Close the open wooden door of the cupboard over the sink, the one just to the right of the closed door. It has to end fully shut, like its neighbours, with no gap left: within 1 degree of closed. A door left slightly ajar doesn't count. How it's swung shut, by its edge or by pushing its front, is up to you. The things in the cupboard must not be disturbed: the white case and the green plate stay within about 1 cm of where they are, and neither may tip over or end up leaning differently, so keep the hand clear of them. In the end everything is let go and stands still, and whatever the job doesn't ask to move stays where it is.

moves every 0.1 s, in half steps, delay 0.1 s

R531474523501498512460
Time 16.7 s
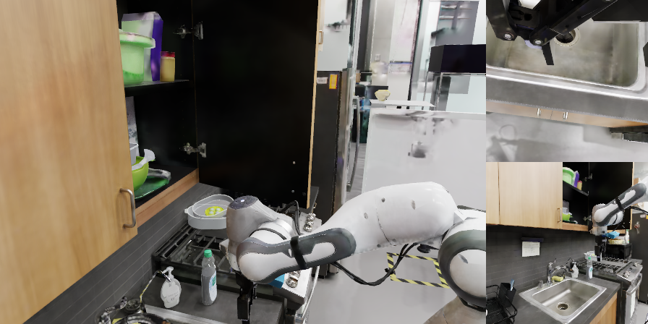C516 R504665451506599511480512403084e596572377

R562448545501498525460
R591422567503496538460
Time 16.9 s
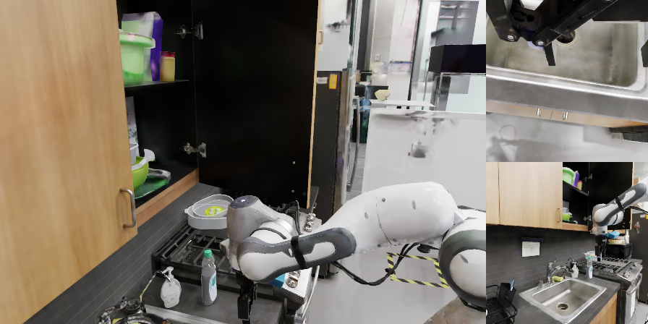C516 R505664452505599510480511403077e598572377

R610406579504494545460
R615400577507492548460
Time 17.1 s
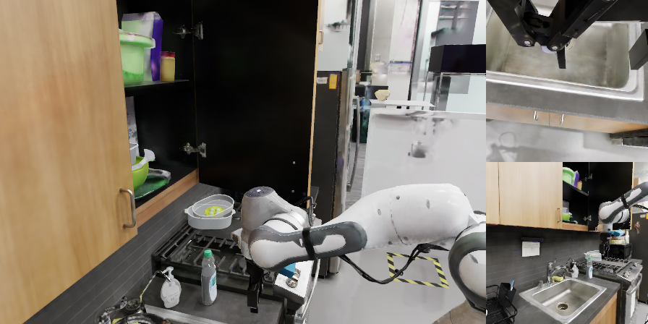C516 R511659458498600510479509403058e603574375

R612402571507492548460
R605406567508490547460
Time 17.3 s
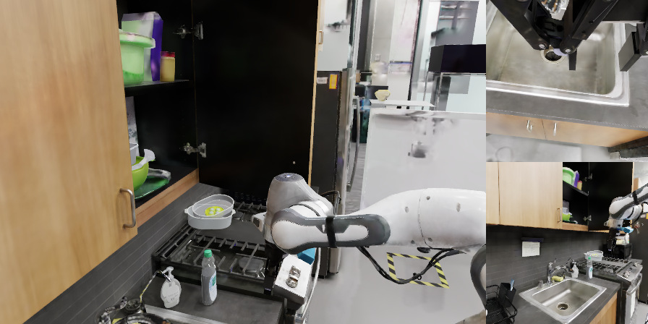C516 R519652465487599511478507403039e611578371

R599406569508490547465
R594404575506490546475
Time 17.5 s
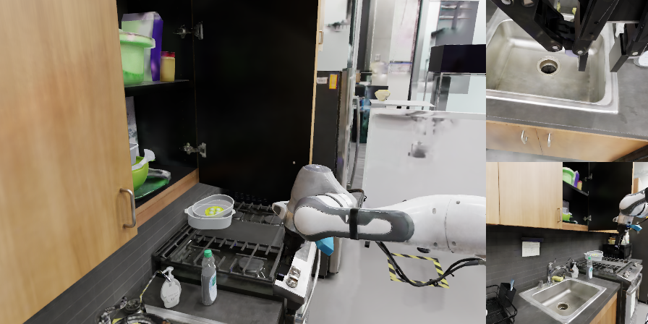C516 R528646470475596512479507403020e618583368

R591400581504492545484
R588398583504492545494
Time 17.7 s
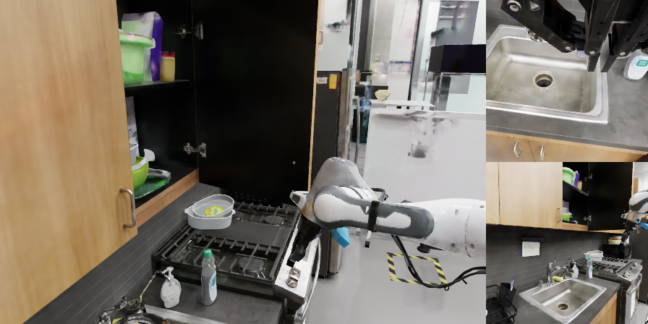C516 R535639477465593514479506402003e624587366

R584396586502490544500
R578394589502488544500
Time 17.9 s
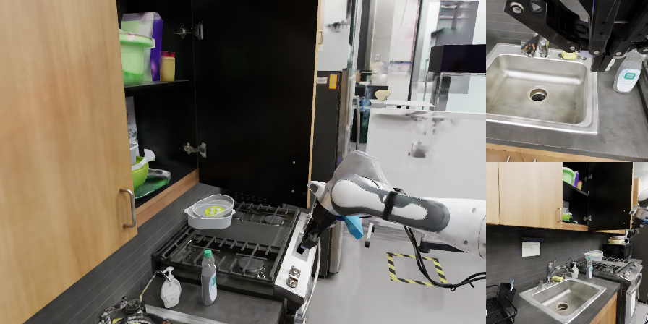C516 R543633483455588515479505402000e627590367

R573394594502488544500
R570392599502488544500
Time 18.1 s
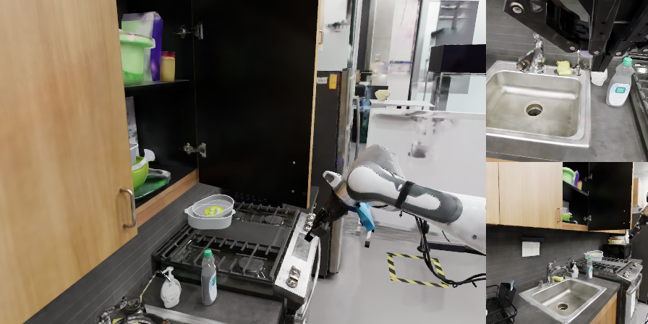C516 R549626490446583515479504402000e630592370

R566392604502488544500
R560390610502488544500
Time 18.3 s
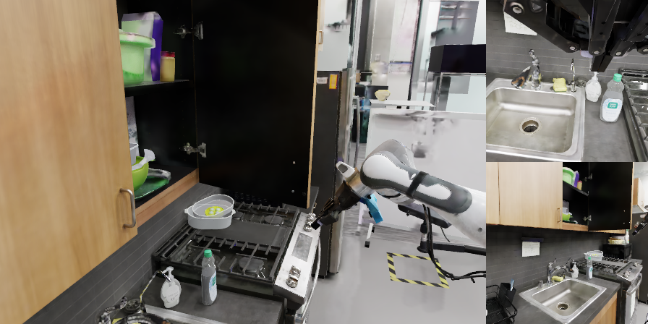C516 R555619497437576515480503402000e632593375

R556390614502488544500
R537418582501490532500
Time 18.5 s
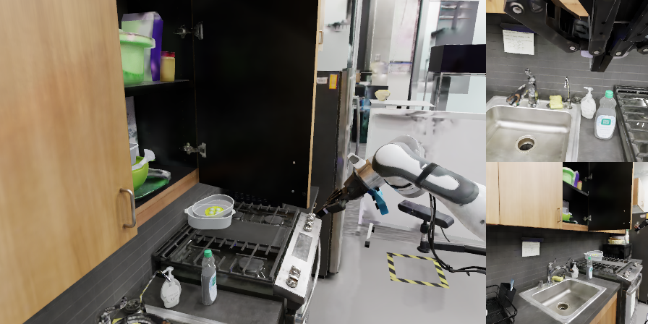C516 R561611507427567515481501402000e635595383

R520446549503490520500
R506468519502492510500
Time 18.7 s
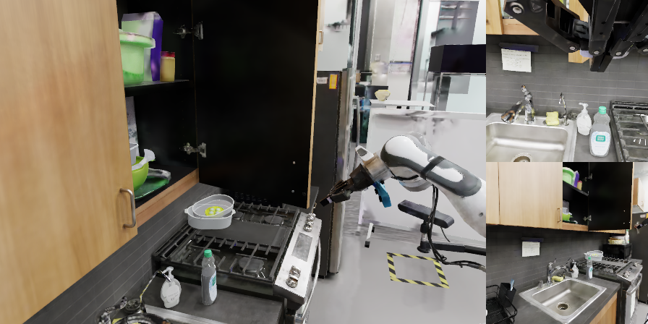C516 R563607512423563514482500402000e635597388

R501478503502494505500
R502482501503494504500
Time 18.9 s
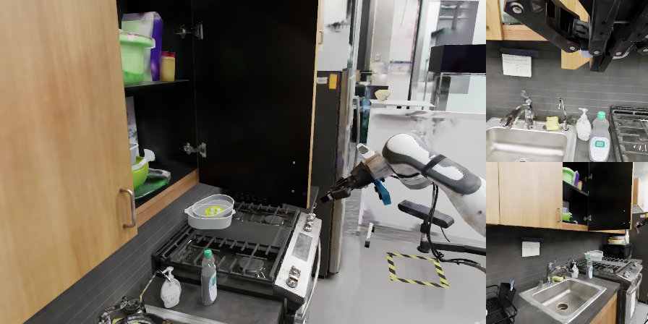C516 R563606513422561513483500402000e636597390

R503486499503494504500
R502488501
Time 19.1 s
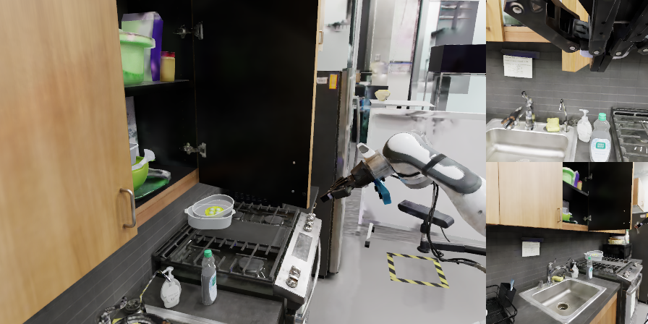C516 R563605513422561513484500401000e636597390

R501494503
hold
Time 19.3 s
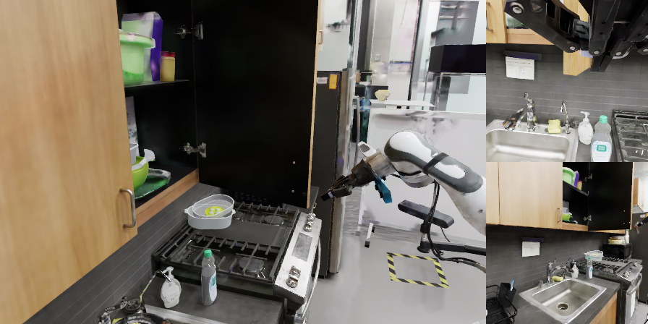C516 R563604513421560512485500401000e636597391

hold
hold
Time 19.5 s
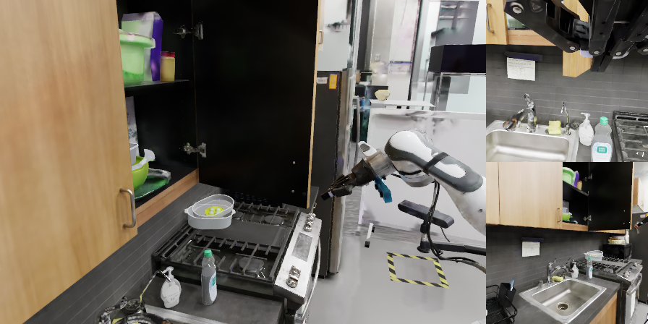C516 R563604513421560512486500401000e636597391

hold
hold
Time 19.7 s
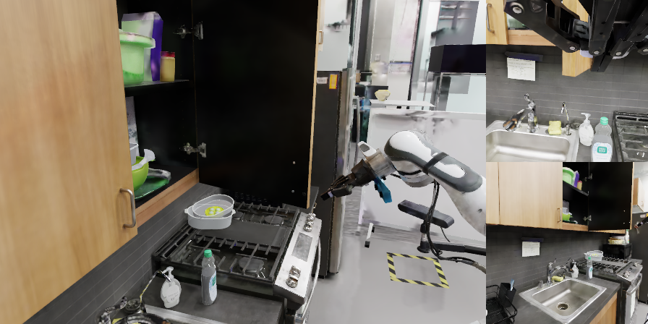C516 R563604513421560512486500401000e636597392

hold
R482502509
R465504520
R443504527
R428506535
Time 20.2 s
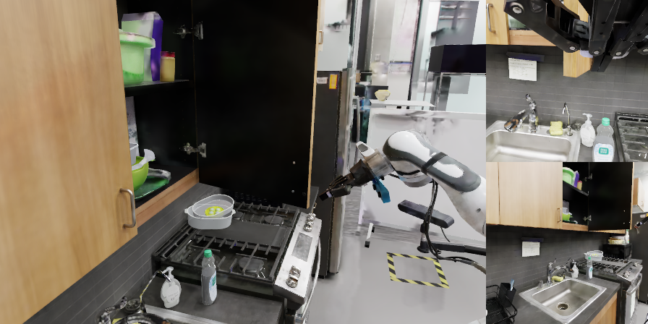C516 R561604514420560511487500401000e635597393

R425506527499506497500
R426506516499508497500
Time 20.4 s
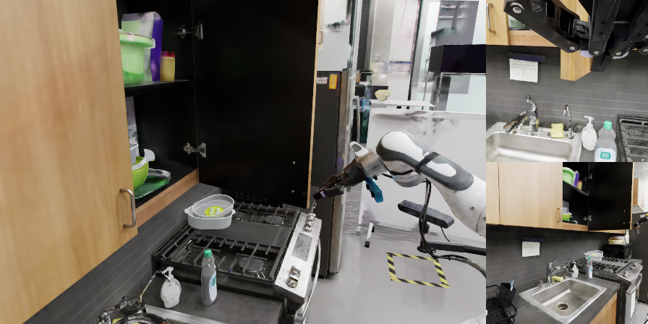C516 R554604516420559509489501401000e634597396

R440506498496510498500
R450506483496510498500
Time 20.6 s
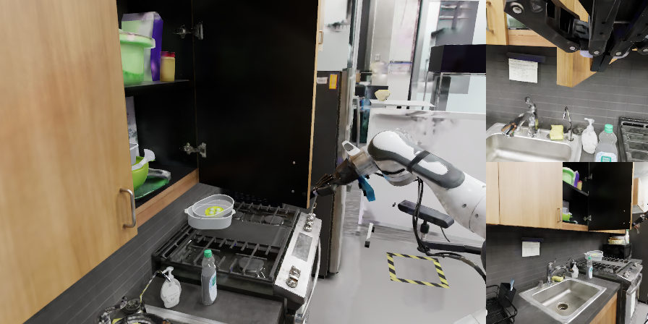C516 R550604516420560509489501401000e633596397

R453506460498512499500
R453506442499514502500
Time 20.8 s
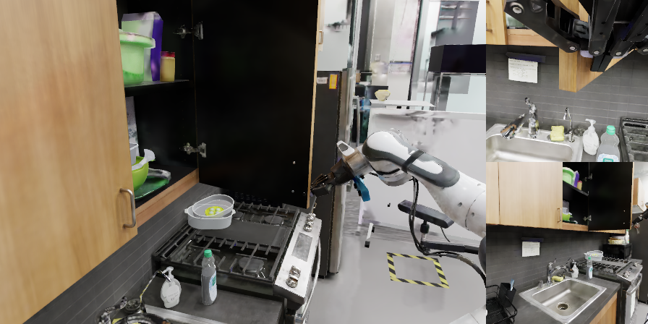C516 R547604516420560510489501401000e632595397

R438508419499516502500
R427508402498516504500
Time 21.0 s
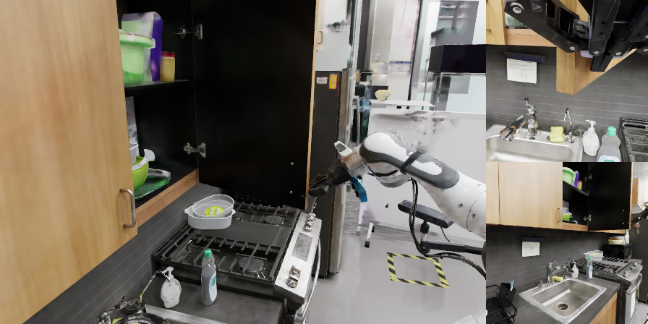C516 R544604513421560511487501401000e632594394

R409508388497516505500
R398508380498516508500
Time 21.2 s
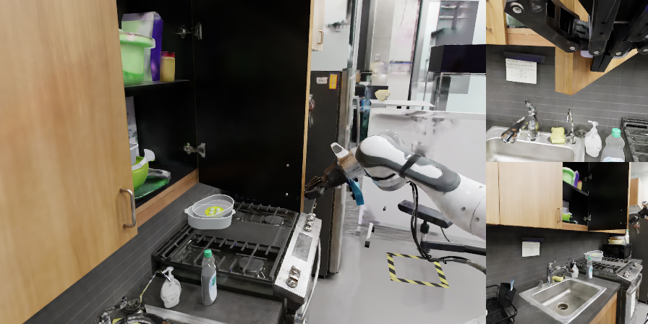C516 R539604507421560513484501401000e632593389

R389508380498516508500
R385510382500518509500
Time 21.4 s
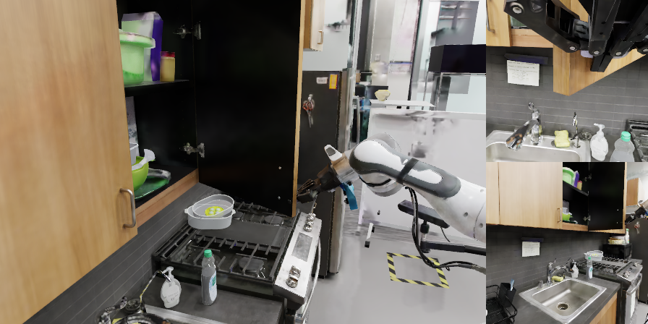C516 R532604500421560515482501402000e632593383

R383510390500518509500
R384510398501518507500
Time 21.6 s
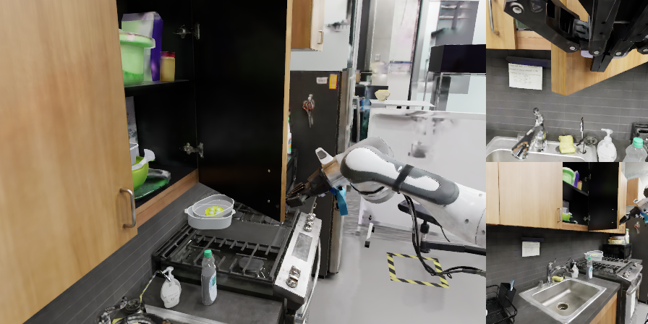C516 R523604492421559517480501402000e632593379

R387510408501518507500
R391510419501518507500
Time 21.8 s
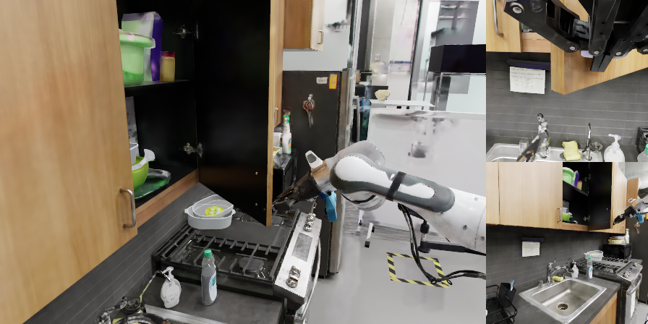C516 R513604485421558519477500403000e632592377

R394510430501518507500
R398512441502518505500
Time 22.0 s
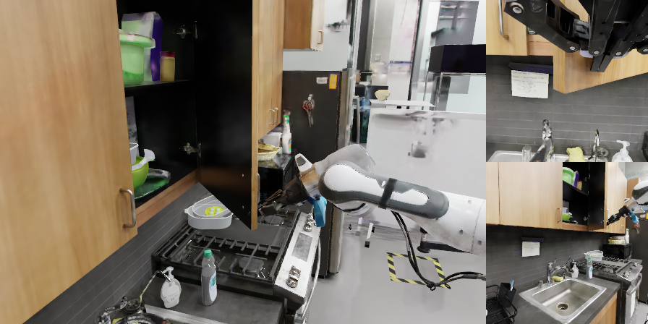C516 R505603479420557521475500403000e630591376

R400512453500516504500
R398512461501516503500
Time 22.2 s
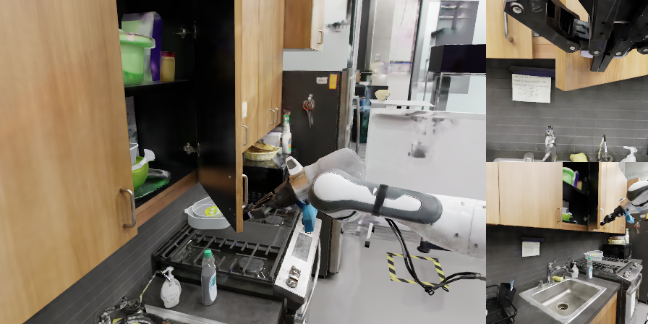C516 R497603475420556523473500404000e629590375

R398510470501516503500
R398508475500516504500
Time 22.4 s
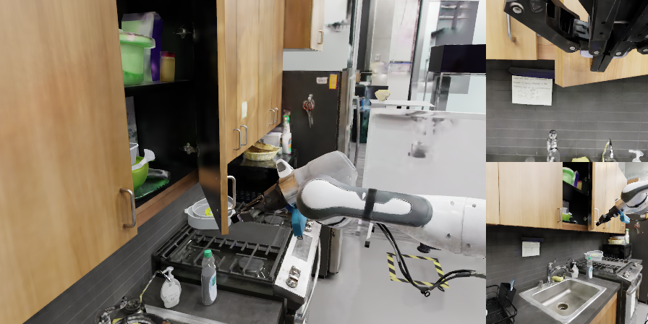C516 R488604471420555525470500405000e625586376

R396508478500516504500
R396508483500514504500
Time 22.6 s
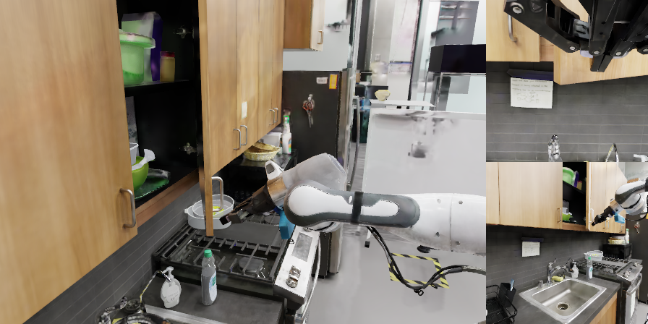C516 R482604470421555526469500405000e622584376

R393508485502514505500
R390504491502514505500
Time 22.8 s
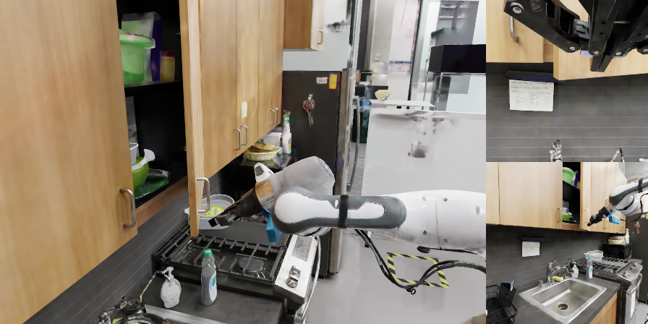C516 R473605467421554529466500406000e616580378

R383498496502514505500
R377496502502514505500
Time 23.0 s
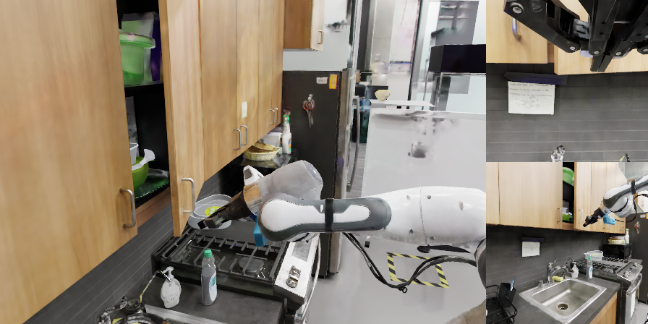C516 R468605466421554530465500406000e612578379

R374494509502514505500
R372496513502514505500
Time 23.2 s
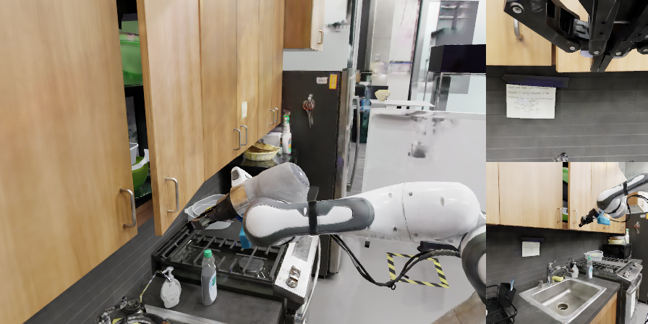C516 R459605466421553532463501407000e605575381

R374496518502514505500
R377496520502514505500
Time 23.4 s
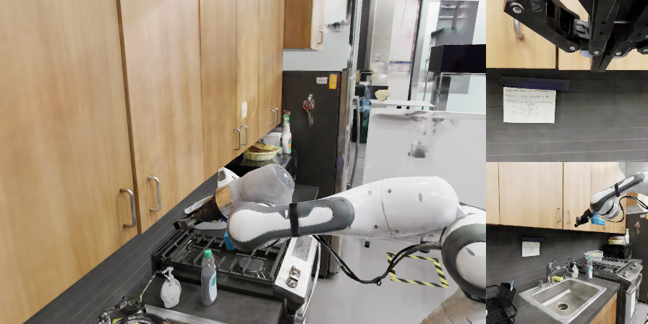C516 R451605466422553534461501408000e597572383

R391494525502514505500
R405494528502512505500
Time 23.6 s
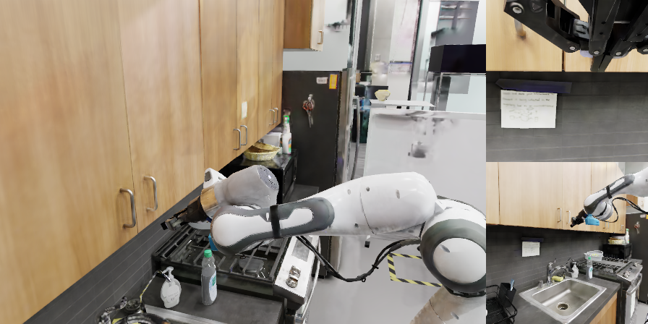C516 R442606467422552535459501409000e589570384

R429494529502512505500
R446492526502510505500
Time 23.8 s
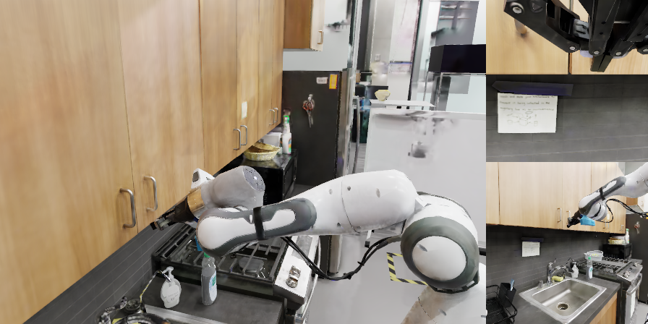C516 R436606468423552536458501409000e582569385

R466490518502508505500
R477490513502506505500
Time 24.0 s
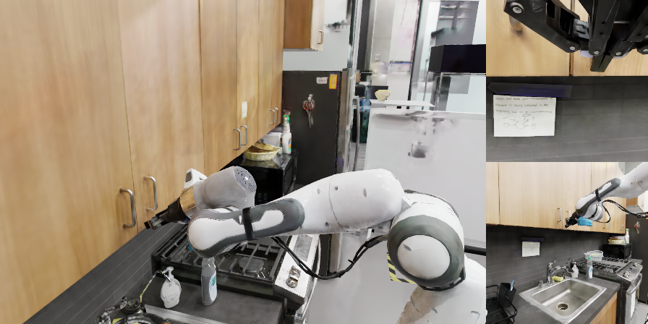C516 R432606469423552537456501410000e577569386

R511488501502506505500
R538486488502506505500
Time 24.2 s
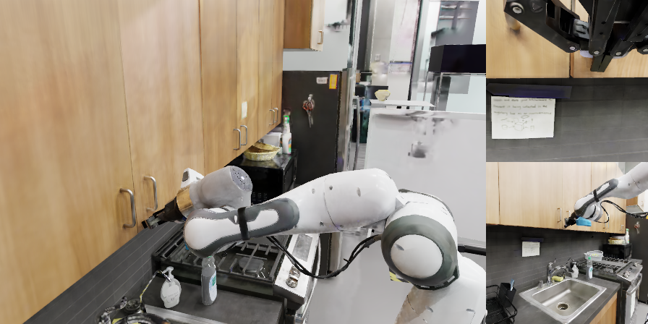C516 R430606470423552538456501410000e576569387

R575474473502506505514
R608466457501504503513
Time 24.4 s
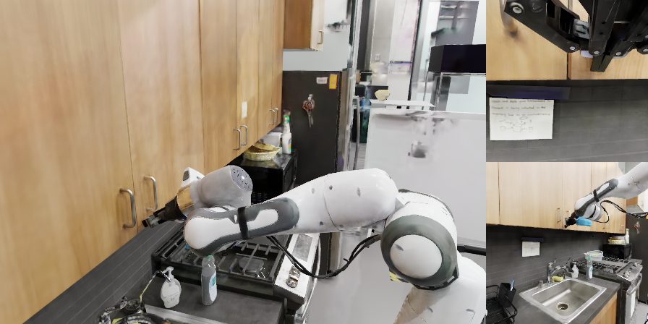C516 R431605471423551538455500411001e576569386

R626444443501502503540
R635430434500502500540
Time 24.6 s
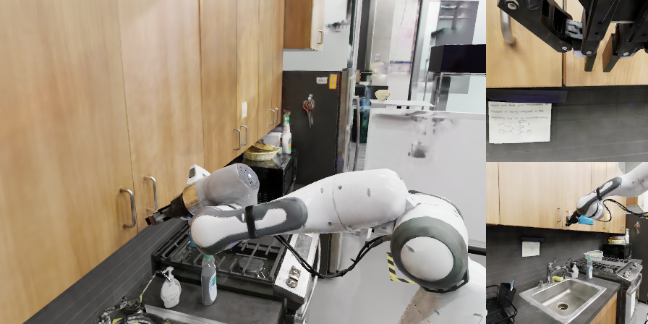C516 R436602470423550539455500411012e581569384

R605446444500502500540
R575474455501502498540
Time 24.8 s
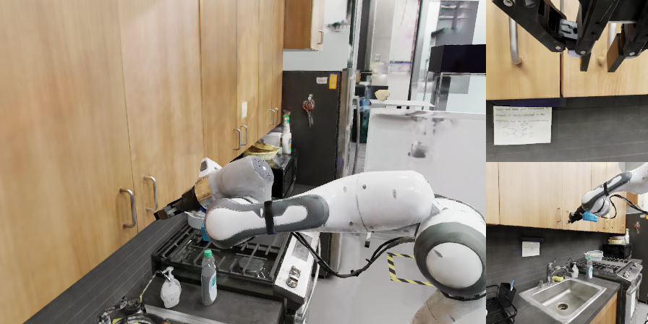C516 R443596467422550538455499411025e589570381

R544502471501504498540
R524518483501504498540
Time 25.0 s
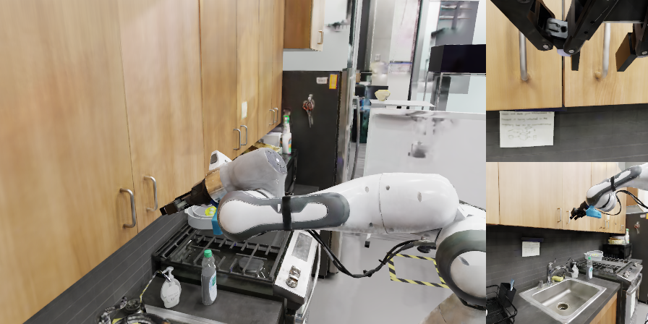C516 R448592464422550538456499410042e595571378

R514522489502506496537
R514516491503506499529
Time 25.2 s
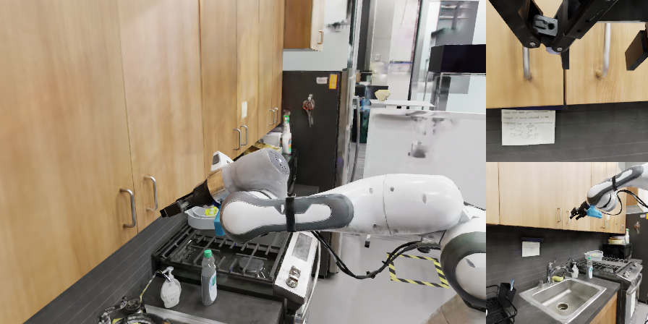C516 R449593463422550538456499410060e596571377

R513508493503504499520
R512500495504504502511
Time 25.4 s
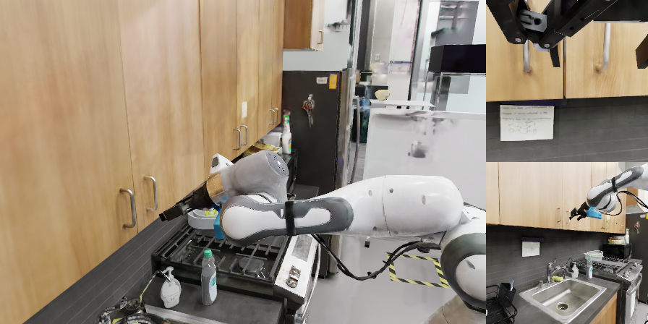C516 R450595463423551539455500411078e596571376

R510494498
R505494498
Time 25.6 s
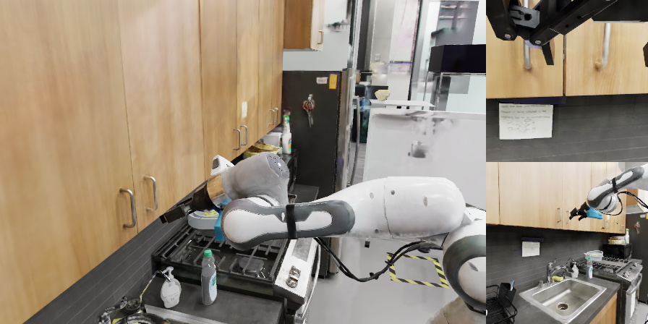C516 R450595462424551540454500411084e596572375

hold
hold
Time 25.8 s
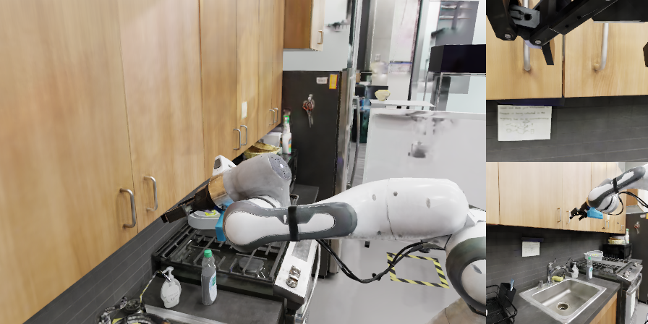C516 R451594462423550540454500411084e597572375

R496500503
R496500503
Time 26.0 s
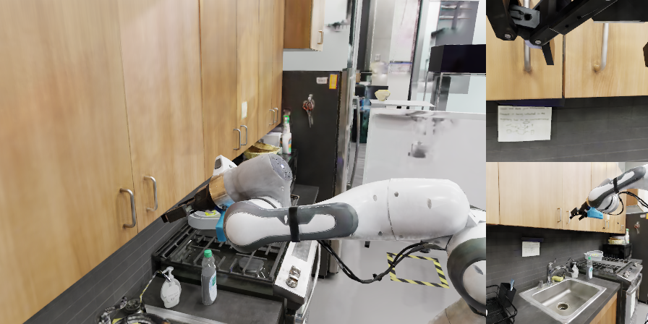C516 R451594462423550540454501411084e597572375

R496500503
R496500503
R496500503
R496500503
R496500503
R496500503
R496500503
R496500503
R496500503
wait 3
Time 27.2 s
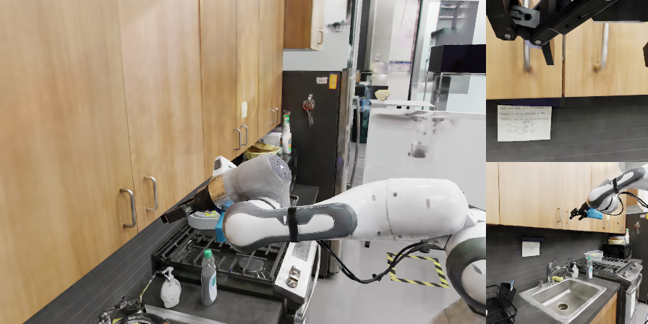C516 R451595462423550541454501411084e597572375

hold
hold
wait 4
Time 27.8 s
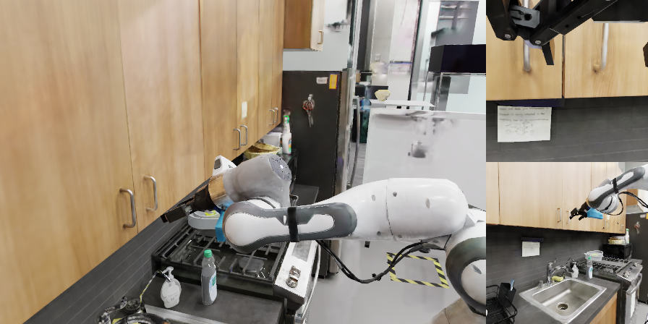C516 R451594462423550541454501411084e597572375

hold
hold
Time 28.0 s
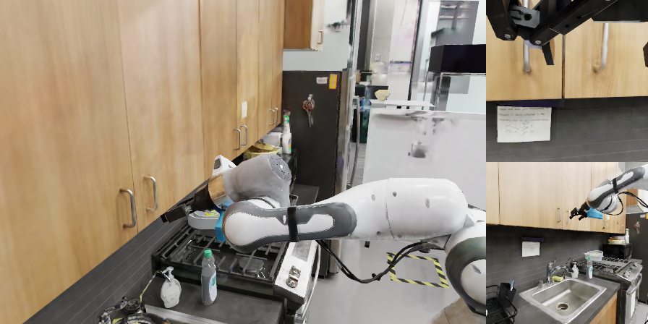C516 R451594462423550541454501411084e596572375

hold
hold
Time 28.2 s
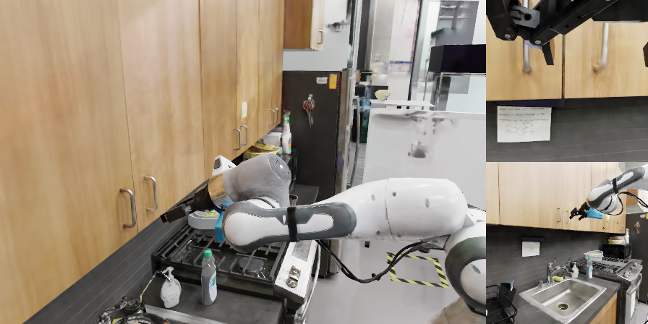C516 R451594462423550541454501411084e596572375

hold
hold
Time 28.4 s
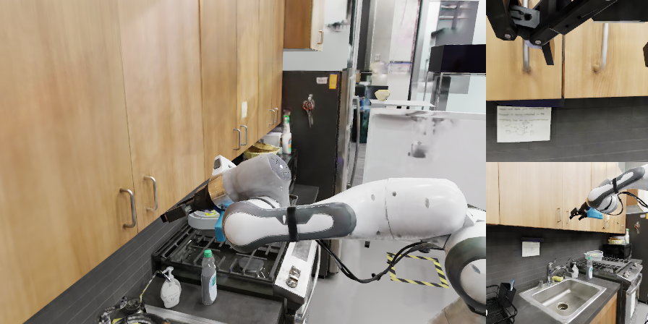C516 R451594462423550541453501411084e596572375

done
